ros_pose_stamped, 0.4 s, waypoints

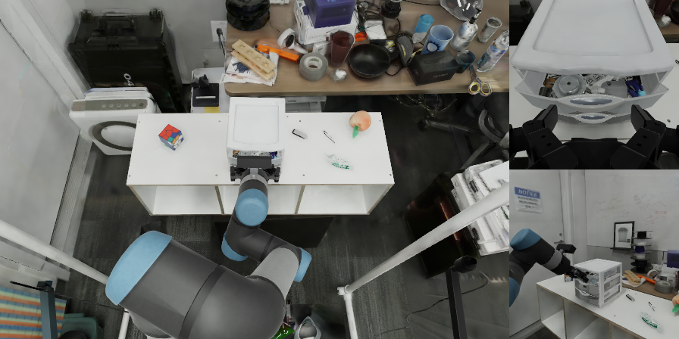R 592 -71 137, 74 -3 -67, -4 -100 0, 85. Camera 89 -74 1116, 45 1 -89, 0 -100 -1
pose: {position: {x: 0.5920, y: -0.0708, z: 0.1372}, orientation: {x: 0.913, y: -0.017, z: 0.406, w: 0.009}}
gripper: {position: 0.0850}

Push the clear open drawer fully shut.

pose: {position: {x: 0.6137, y: -0.0709, z: 0.1390}, orientation: {x: 0.913, y: -0.016, z: 0.407, w: 0.009}}
